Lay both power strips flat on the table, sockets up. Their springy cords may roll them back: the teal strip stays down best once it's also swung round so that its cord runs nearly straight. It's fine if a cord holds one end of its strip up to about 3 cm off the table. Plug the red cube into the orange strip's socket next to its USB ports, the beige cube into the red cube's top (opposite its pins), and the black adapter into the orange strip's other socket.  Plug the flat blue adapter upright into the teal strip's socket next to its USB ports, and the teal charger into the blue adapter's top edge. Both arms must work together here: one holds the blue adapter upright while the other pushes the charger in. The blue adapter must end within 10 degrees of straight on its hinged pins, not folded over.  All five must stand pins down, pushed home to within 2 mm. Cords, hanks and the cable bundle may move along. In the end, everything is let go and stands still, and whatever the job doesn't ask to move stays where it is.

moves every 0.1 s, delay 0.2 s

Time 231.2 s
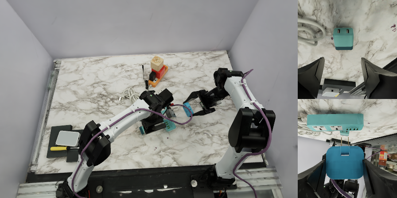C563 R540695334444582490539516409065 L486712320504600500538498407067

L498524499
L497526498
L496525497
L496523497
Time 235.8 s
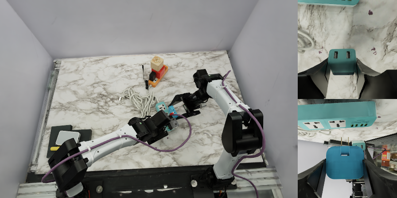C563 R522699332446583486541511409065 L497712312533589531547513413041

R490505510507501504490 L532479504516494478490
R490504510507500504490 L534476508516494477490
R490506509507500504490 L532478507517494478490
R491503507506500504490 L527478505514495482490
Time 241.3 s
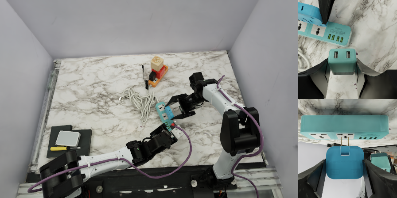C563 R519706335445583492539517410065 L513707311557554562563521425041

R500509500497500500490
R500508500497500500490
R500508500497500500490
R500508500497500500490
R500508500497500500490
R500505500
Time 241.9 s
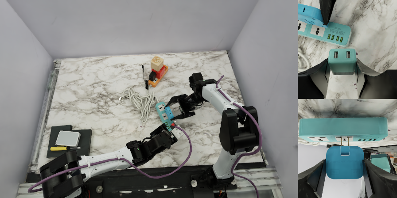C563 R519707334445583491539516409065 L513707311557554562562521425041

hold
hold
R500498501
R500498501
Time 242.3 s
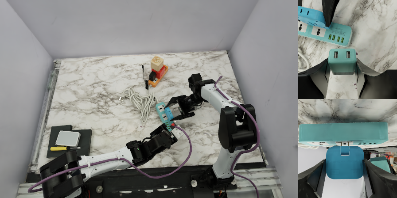C563 R519709334445583489539514409065 L513707311557554562562521425041

R500498501
R500498500
R500498500
R500498501
hold
R500498501
R499501501
R499503501
R499504501
R499506501500500499490
R498508503498500498490
R498509504495500497490
R498510505494500496490
R498509505492500495490
R498509504492501494490
R499510505492501493490
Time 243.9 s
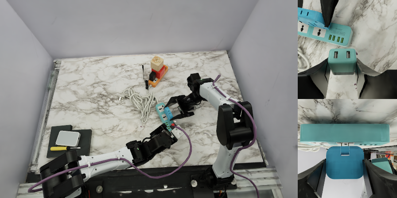C563 R518711335446583485539510409065 L513707311557554562562521425041

R500510503494501493490
R501509503497500494490
R501508501499500495490
R501507501500500496490
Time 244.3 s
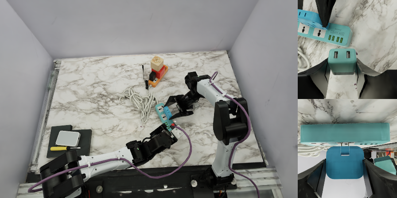C563 R517712336448583480539502408065 L513707311557554562562521425041

R501507501500500496490
R501507501500500496490
R501507501500500496490
R501506501
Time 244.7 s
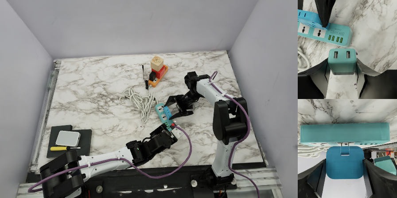C563 R517712336449584479539501408065 L513707311557554562562521425041

R501505502
R501504501
R501504501
R502504500
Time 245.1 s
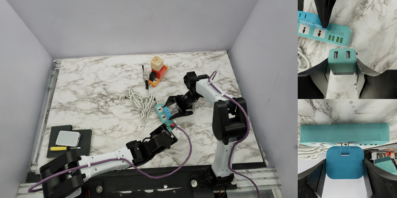C563 R517712336450584479539500408065 L513707311557554562562521425041

R502504500
R502504500
R501504500
R501503500
R501503500
R501503500
R501503500
R501503500
R501503500
R501503500
R503506501501499498490
R504509502502498497490
R508516502502498494490
R512523503502497491490
R515528502502497488490
R517533502502497486490
R516528502502497488490
R516528502502497488490
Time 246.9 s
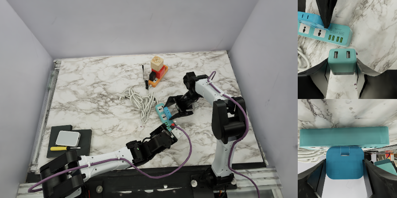C563 R518714337452585479540499408065 L513707311557554562562521425041

R512521502502498491490
R509515502502498494490
R505508502502499497490
R502502502502499499490
R501501501502499500490
R500499500501499501490
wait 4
L500484509502504493490
L499469518503508487490
L499457525504511480490
L496449529506513476490
L499451526507515474490
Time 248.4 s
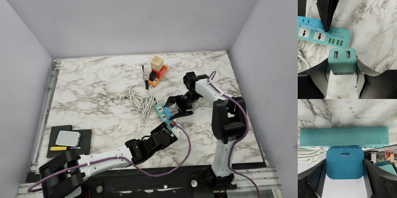C563 R518714337452585479540499408065 L513705314561551560561518423041

L503457521507517474490
L504468519507519475490
L503474518507519475490
L504481518508519475490
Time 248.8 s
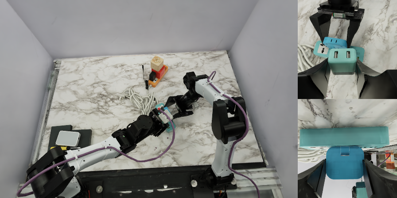C563 R518714337452585479540499408065 L511694326575533557558508419041

L505491516507519475490
L509498511506517479490
L513496506505515482490
L517491500504511487490
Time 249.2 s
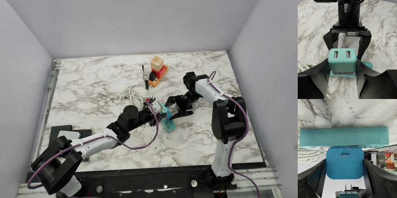C563 R518714337452585479540499408065 L511691336587512549549502413041

L519485499504508490490
L519481501504505492490
L516482502503503493490
L511489500502503495490
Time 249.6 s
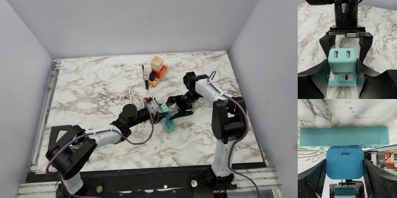C563 R518714337452585479540499408065 L514693338591503541541499409041

L509496498501503497490
L510499498501502497490
L510498498501502497490
L509499497502502496490
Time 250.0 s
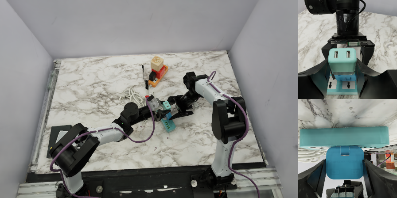C563 R518714337452585479540499408065 L517692340591500541541500409041

L506499497502502496490
L504496498502501496490
L503495497501501497490
L503493497501501497490
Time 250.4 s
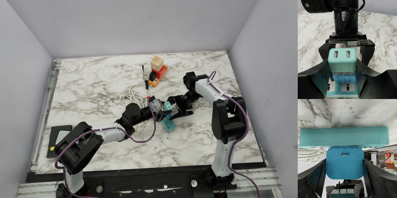C563 R518714337452585479540499408065 L518694340592499540540500408041

L503494497501501497490
L503494497
L503495497
L502496497
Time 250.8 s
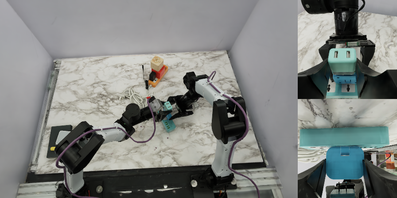C563 R518714337452585479540499408065 L519693340592498540540501408041

L502498497
hold
hold
hold
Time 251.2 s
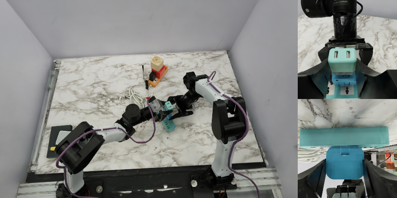C563 R518714337452585479540499408065 L519692340592495539540501408041

L499502500
L499502500
L499502500
L499502500
L499502500
L499502500
L499502500
L499503500
L499504499499501501490
L499504499
L499504499498501502490
L499504499
L499504499
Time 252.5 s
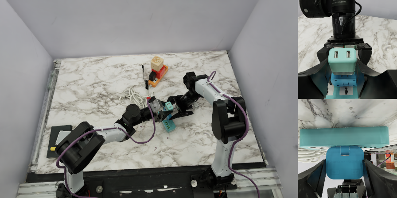C563 R518714337452585479540499408065 L520692339592495539539500408041

L499503500
L499503500
L499502500
hold
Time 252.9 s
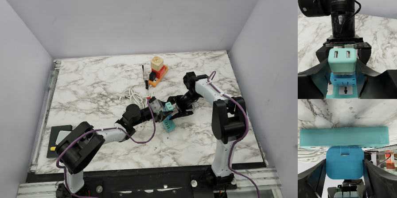C563 R518714337452585479540499408065 L520693339592496538538500408041

hold
hold
L500497500
L500497500
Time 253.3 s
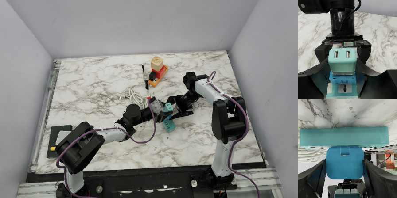C563 R518714337452585479540499408065 L520694339592498538538499408041

L501497500
L501497500
L500497500
L499498501
L499500501500499500490
hold
hold
hold
hold
L499500502
L499500502
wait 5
L499499501500499500490
L499499501
hold
hold
hold
L499500502
L499499503500498500490
L499500502
L499499502
L500499501
L500499500
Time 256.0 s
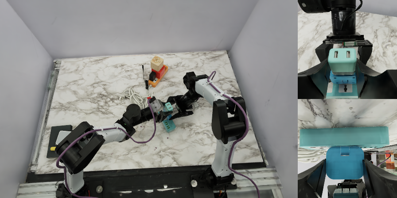C563 R518714337452585479540499408065 L519694339592498539539499408041

hold
hold
hold
hold
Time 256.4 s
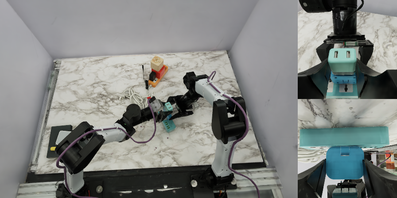C563 R518714337452585479540499408065 L519694340592499540540499408041

L501500498
L501500498500501500490
L501501498
L501503498
L501504498
L501506498499501501490
L501507498
L501508499
L501508499
L502509499
L502509499
L502509499
L502509499
L502509499
L502508499
L501508499
L501505499
L501504499
L501504499
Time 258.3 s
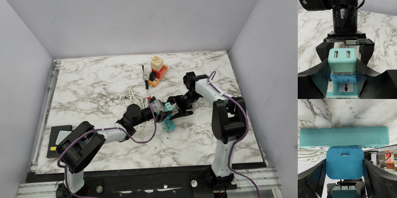C563 R518714337452585479540499408065 L519695340592499540540499408041

L501504499
L500504499
L500504499
L500504499
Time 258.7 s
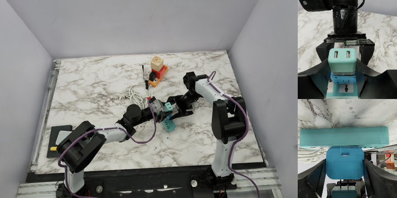C563 R518714337452585479540499408065 L519695340592498540540499408041

L500504499
L500504499
L500504499
L500503500
L501503498
L501503497499501501490
L502503496
L502503496499502501490
L502503495499503501490
L503503495499503501490
L503503494499503501490
L503503493499504501490
L503504493499504501490
L504504492499504501490
L503504494499503501490
L502505496
L502505496
L502505496
L502505496
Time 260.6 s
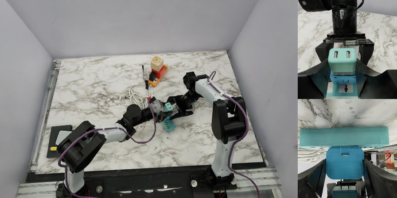C563 R518714337452585479540499408065 L519695340592498540540499408041

L502505496
L501496498
L501495498
L501495498
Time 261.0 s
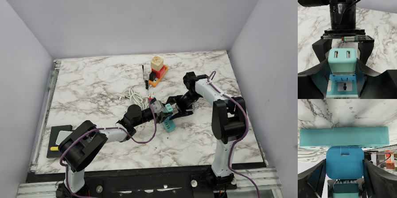C563 R518714337452585478540499408065 L520698339592500539539498408041

L501496498
L501496498
L501496498
L501496498
L501496498
L501496498
L501496498
L499507498498499500490
L497518497496498500490
L494533495492498504490
L492547492488498508490
L490555491486498510490
L487568487482498514490
L483582483478498518490
L483581483479498518490
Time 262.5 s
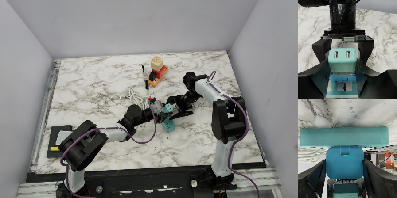C563 R518714336452585478540499408065 L520698339592500539538498408041

L483579483480498517490
L483579483480498517490
L483579483480498517490
L483579483479498518490
L483579484479498518490
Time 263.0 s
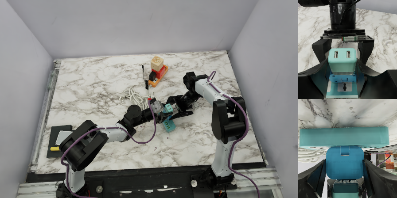C563 R518714336452585478540499408065 L520698339592499539538498408041

L483579484479498518490
L483579484479498518490
L483579483479498518490
L483579483479498518490
L483579483479498518490
L483579484479498518490
L483579483479498518490
L500500500500500500490
hold
L500503500
L499506500
L499506499
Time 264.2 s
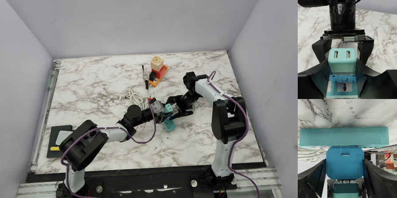C563 R518714336452585478540499408065 L520698339592499538538498408041

L498514498496498502490
L496523497494497503490
L494537494491497507490
L491552491487497511490
L488566488483497514490
L488566488483497514490
L484580484479497518490
L484577484480497518490
L484577484480497517490
L484577484480497517490
L484577484480497517490
L484577484480497517490
L484577484480497517490
L484577484480497517490
L484577484480497517490
L484577484480497517490
L484577484480497517490
L484577484480497518490
L484577484480497518490
L484577484480497518490
L500500500500500500490
hold
L500503500
L500505499
L499505499
L498514498497498502490
L497522497495497503490
L483576482480497517490
L469631467465497532490
L469629468466497532490
L470624468467497531490
L485564483483497515490
L498510498498497500490
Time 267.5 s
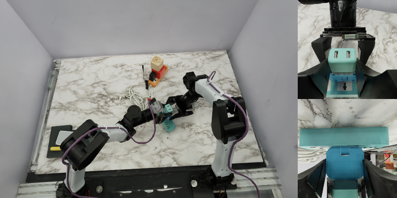C563 R517714336452585478540499409065 L519699339592499539539497408041

L499507498499497499490
L499505499499498499490
L499507499
L499507499
L499507498
L499507498
L499507499
L499507498
L499507499
L499507499
L499507499
L499507499
L499507499
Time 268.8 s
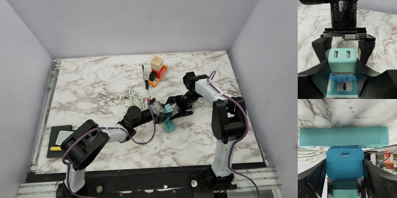C563 R517714336452585478540499409065 L519699339592498540540497408041

L499507499
L500507499
L499507499
L499506499
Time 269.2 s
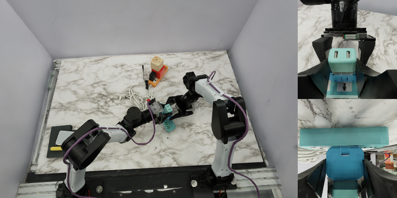C563 R517714336452585478540499409065 L519699339591497541541497409041

L499506499
L500506499
L500506499
L499506499
L499506499
R500498500500500500526 L499504499499500502540
R500497500500500500526 L499502499499500501540
R504489501500500500525 L492495496499500501540
R505472500499501504500 L484473501503498497513
R507459501499501506500 L477453504507497494509
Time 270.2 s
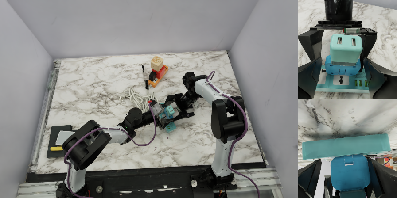C563 R519717337456588479541499409088 L519705336592505539539493408078

R509451502498501506500 L474437505510497492505
R507456500498501507500 L482430512513497489500
R507454499498501508500 L481429515514497488500
R506454496498500508500 L478434514513496489500
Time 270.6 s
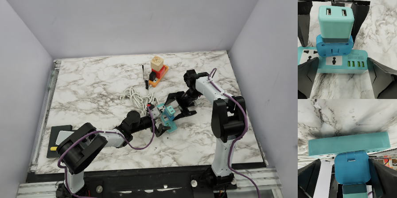C563 R521713339459589480541498409089 L514708330592513536538488408088

R511457499498500508500 L480444512512496491500
R514464500498501508500 L487446514513496490500
R515472498497500508500 L494448517514497490500
R513478496496500508500 L495454518513496490500
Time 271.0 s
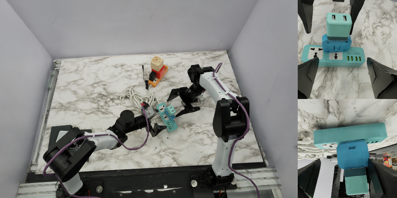C563 R525707342459589481541499409089 L510702329592512537538488408088

R508478495497499508500 L495455518513496490500
R506476496498500508500 L495454519513496490500
R504475496499500508500 L496455517513496490500
R505475497499500508500 L499460513512497491500
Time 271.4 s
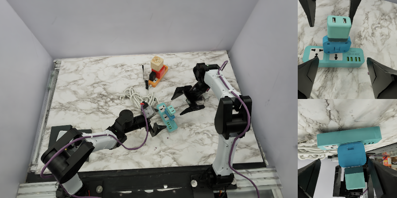C563 R530707344459589479541498409089 L509701329592511537538488408088

R505476497498500508500 L502470508510499493500
R503477497498500508500 L503483506506499496500
R500477495498501508500 L503491505504499498500
R498476494498501508500 L502495504
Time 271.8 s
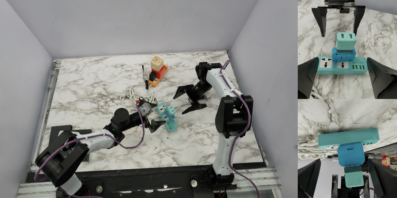C563 R533707345459589479541498409089 L508692332592502539539493408088

R497475493499501508500 L502498503
R496476494499501508500 L501502502
R496476494499501508500 L500503501
R496476494499501508500 L500505501
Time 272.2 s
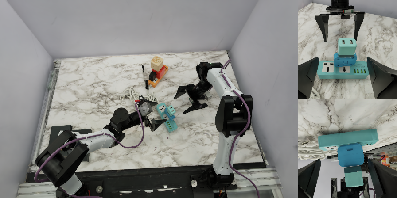C563 R533707345459589479542497409089 L509689333592498539539496408088

R496476495499501508500 L500505500
R494479496500501508500 L500505500
R493482497500501507500 L500505500
R494487498501501505500 L500505500
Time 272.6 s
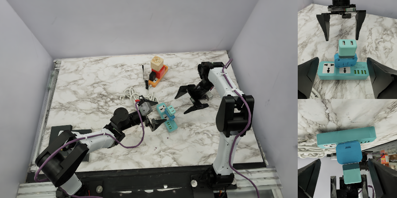C563 R534705344458588477542497409089 L509689333592498539539496408088

R496490499502501503500 L500505500
R498494501 L500505499
L500505499
R500503501 L500505499
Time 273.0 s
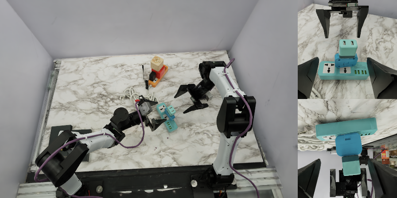C563 R533701343453585478541499409089 L509689333592498540540496408088

R501505500 L500505499
R501505500 L500504499
R501505500 L500503499
R501505500 L500502500
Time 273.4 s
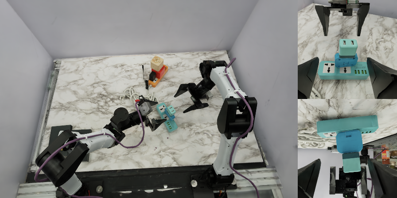C563 R532700343452585479541500409089 L509689333592498540540496408088

R501505500
R501505500
R501505500
R501504500
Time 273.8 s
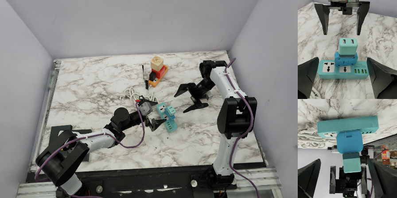C563 R532700344452585479541501409089 L509690333592499540540495408088

R501503499
R500503499
R501503499
R501502500
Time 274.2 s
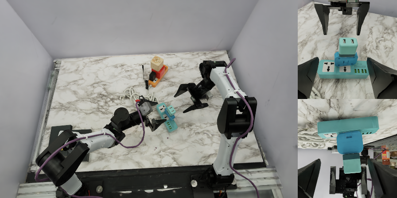C563 R532700344452585479541501409089 L509690333592499540540495408088

hold
hold
hold
hold
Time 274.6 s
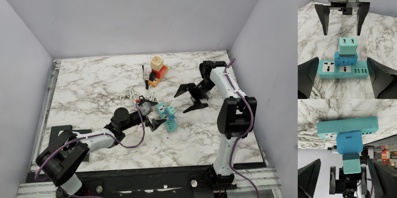C563 R532700343452585479541501409089 L509690333592499540540495408088

hold
hold
hold
hold
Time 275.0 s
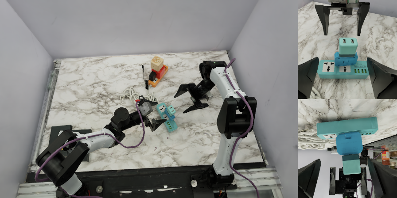C563 R533701343453586479541500409089 L509690333592499540540495408088

done
